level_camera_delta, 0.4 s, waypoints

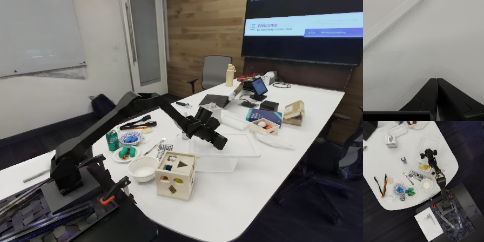R 179 500 787, 70 57 42, 52 -1 -86, 0. Camera 638, -1 45 90, 100 2 0

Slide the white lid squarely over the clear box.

R472503503500500502500
